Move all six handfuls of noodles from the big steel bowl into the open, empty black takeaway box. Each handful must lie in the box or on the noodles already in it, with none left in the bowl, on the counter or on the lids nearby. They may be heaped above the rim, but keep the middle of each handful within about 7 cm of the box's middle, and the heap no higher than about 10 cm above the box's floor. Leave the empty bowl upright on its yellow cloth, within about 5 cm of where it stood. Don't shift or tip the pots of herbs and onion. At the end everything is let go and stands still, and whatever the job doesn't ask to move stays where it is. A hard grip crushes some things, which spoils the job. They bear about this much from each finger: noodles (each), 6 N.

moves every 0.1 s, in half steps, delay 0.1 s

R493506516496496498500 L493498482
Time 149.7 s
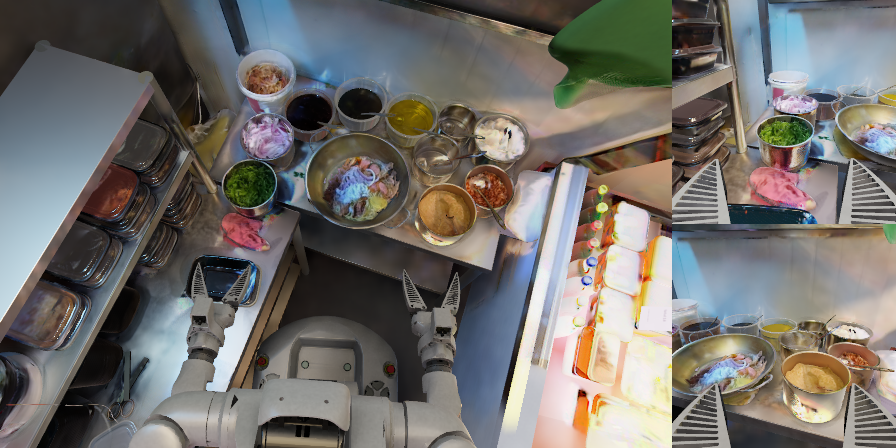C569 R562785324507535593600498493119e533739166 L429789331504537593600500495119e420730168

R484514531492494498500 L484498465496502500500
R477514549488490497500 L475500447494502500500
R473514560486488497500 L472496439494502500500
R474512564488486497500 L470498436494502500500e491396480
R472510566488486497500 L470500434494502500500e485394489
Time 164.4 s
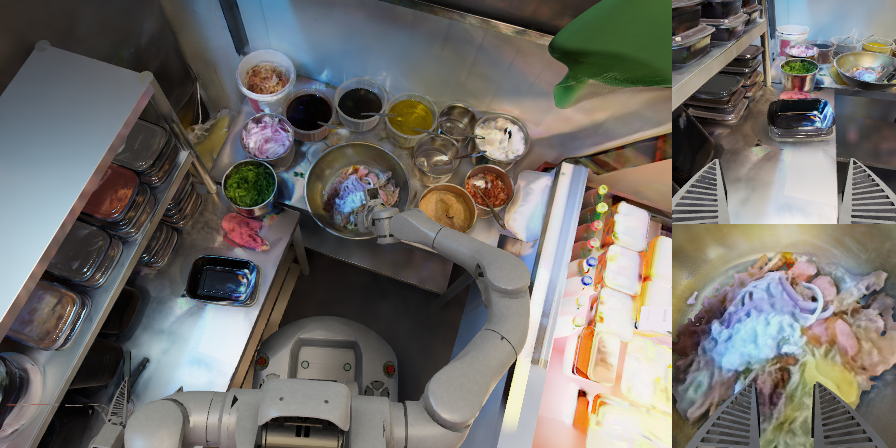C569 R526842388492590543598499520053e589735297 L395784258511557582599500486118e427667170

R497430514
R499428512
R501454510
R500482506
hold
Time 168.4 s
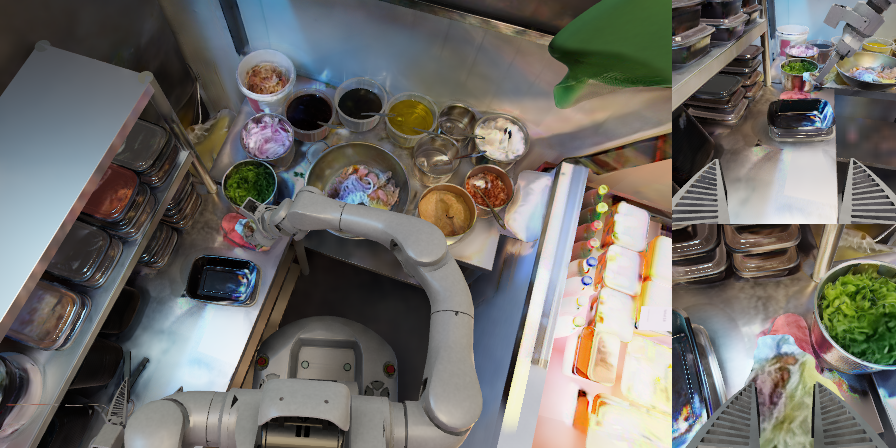C569 R438819363459588523548499588053e545728314 L395784258511557582599500486118e427667170

R456504438500482500500
R457502440500480500500
R457500442502480502500
R459500444502482502500
R455498442502482502500
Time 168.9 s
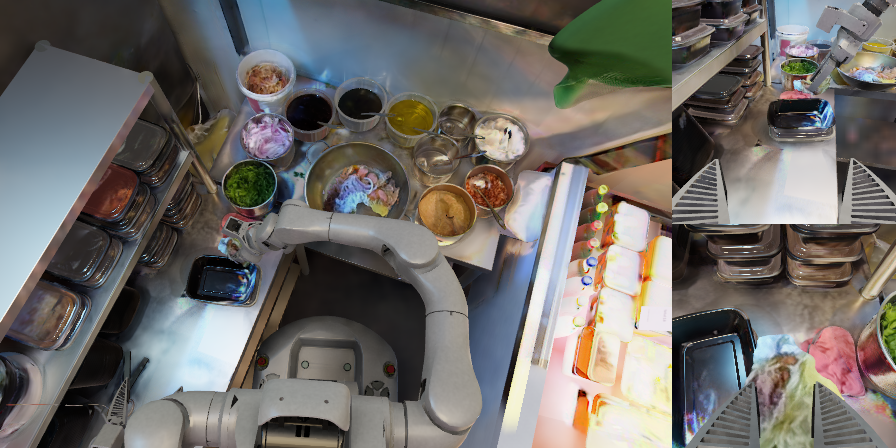C569 R429819350455588517535500594053e542730313 L395784258511557582599500486118e427667170

R455498444502482502500
R457496448502482502500
R464496458502486502500e478512493
R470498468502488502500e481514491
R487504475500494500500
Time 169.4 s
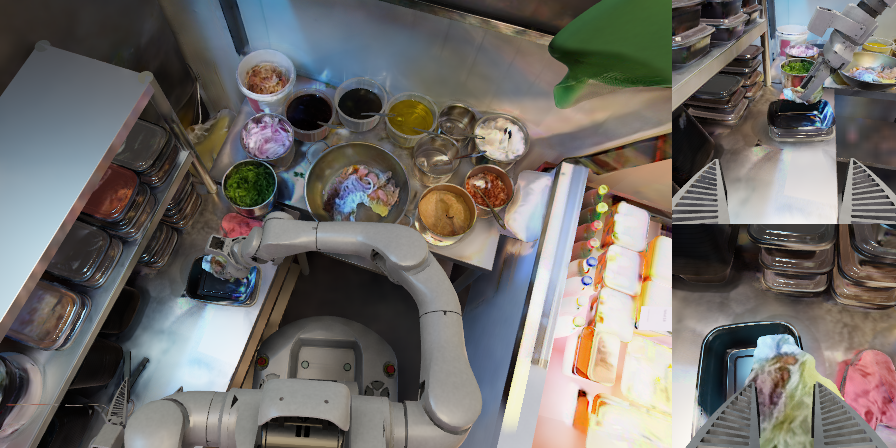C569 R418818337452587511521499598053e536730312 L395784258511557582599500486118e427667170

R489504481500494500500
R485502481500494500500
R485502483500494500500
R489502489
R494502494502496500500
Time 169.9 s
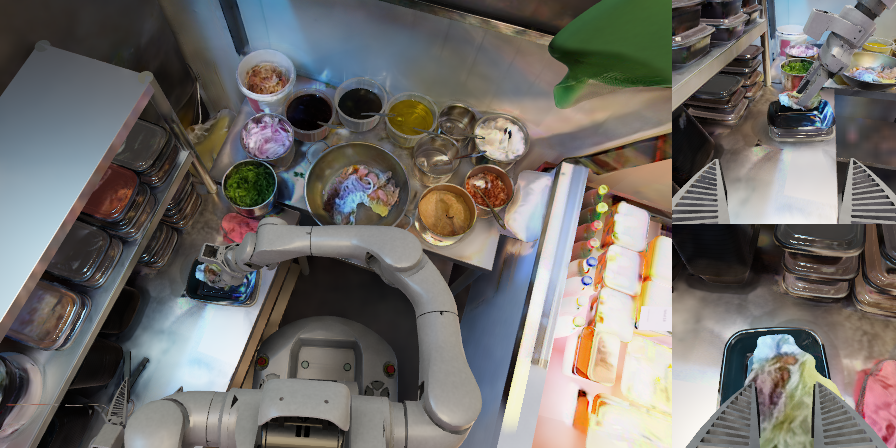C569 R415817332451587508517500599053e534731312 L395784258511557582599500486118e427667170

R494502494
R494502494502496500500
R494502494
R494502494502496500500
R494500498
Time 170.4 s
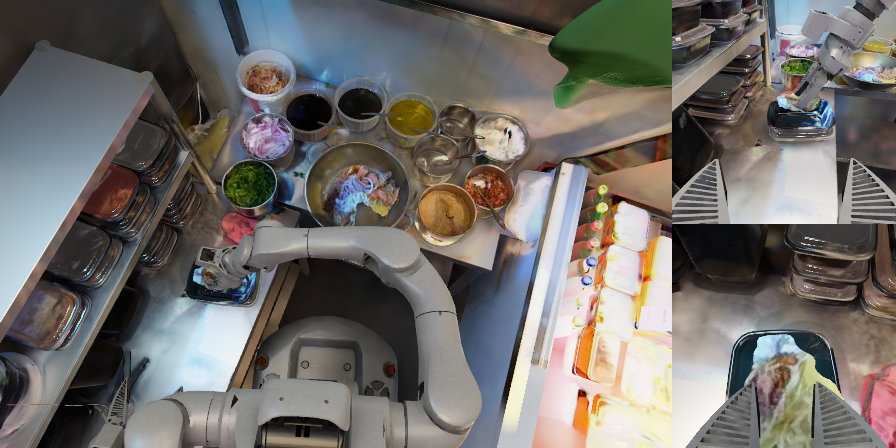C569 R414818330451587508514499599053e533731311 L395784258511557582599500486118e427667170

hold
R498502506
R500502504
R500502504
hold
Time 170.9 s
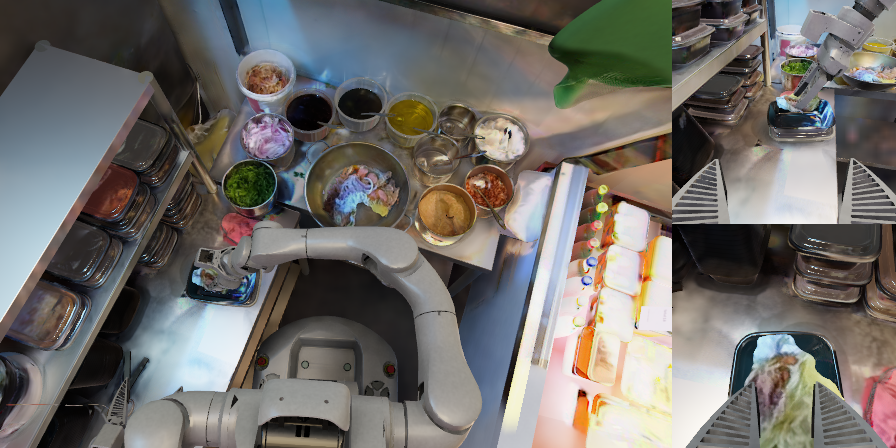C569 R413818330451587508513499599053e532731311 L395784258511557582599500486118e427667170

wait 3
R488506503
R474510505
R468522502
R470534498
R482546495
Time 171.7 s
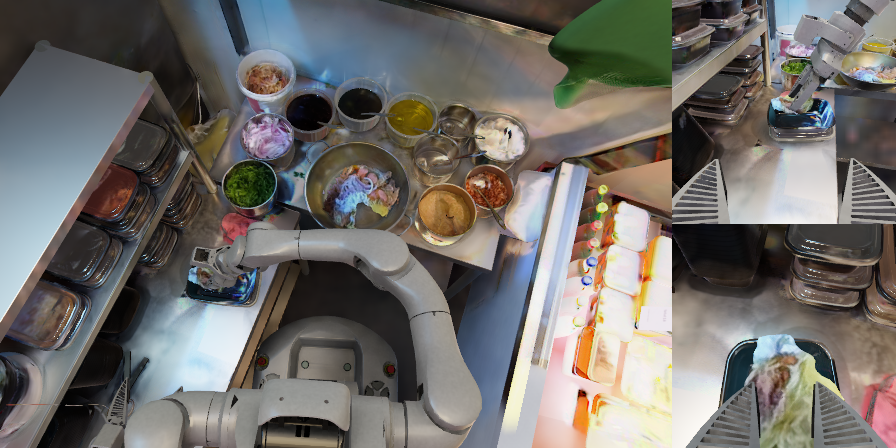C569 R409822332451587508513498599053e528732309 L395784258511557582599500486118e427667170

R492552494
R498548494e497536482
R496540494e497534482
R497532490
R500524494
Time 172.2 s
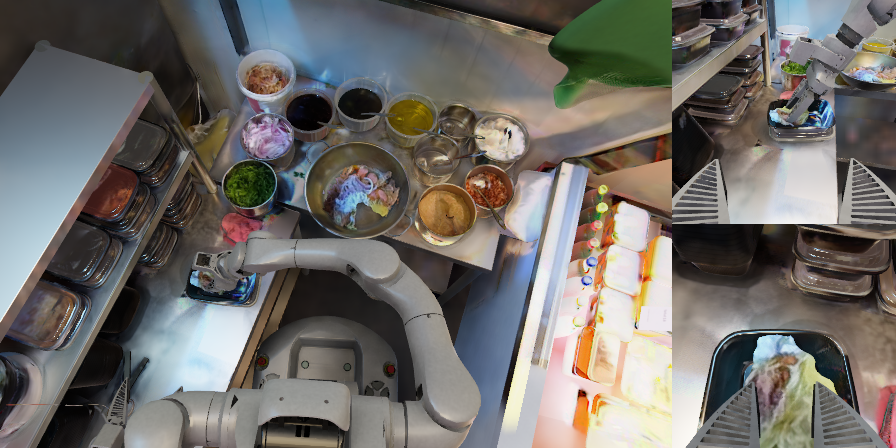C569 R408832332451587508513498599053e526738306 L395784258511557582599500486118e427667170

R498512496498500502513
R498504496498500502513
R500502498500500500508
hold
R500500496
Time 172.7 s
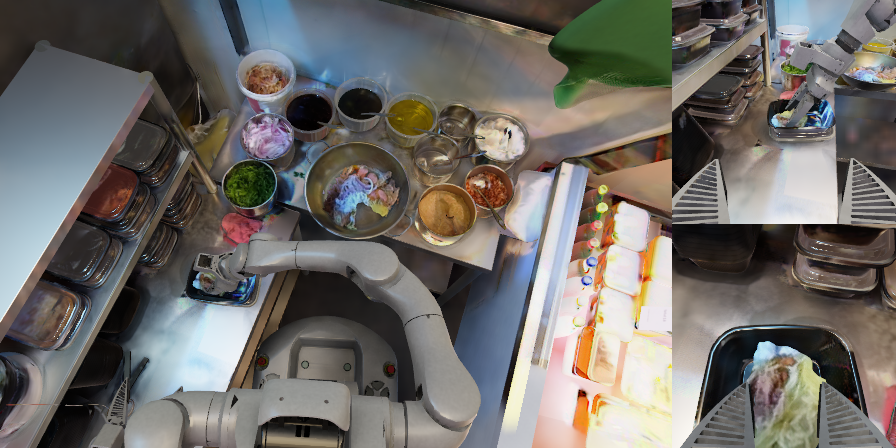C569 R408834332450586508514499599065e526739305 L395784258511557582599500486118e427667170

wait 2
R502488498
R500472498
R500456502
R502448504
R502444504
